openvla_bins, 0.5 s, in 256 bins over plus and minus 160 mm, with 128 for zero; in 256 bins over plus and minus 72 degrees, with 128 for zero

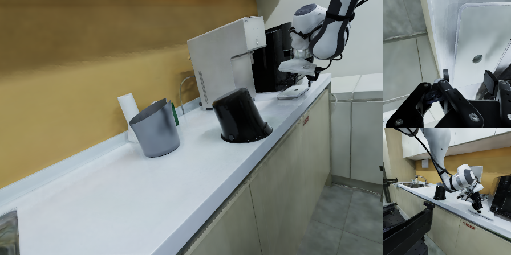R 523 -209 893, 42 55 72, -69 -33 65, 55. Camera 656, -25 -92 -31

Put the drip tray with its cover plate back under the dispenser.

130 135 132 128 128 128 160
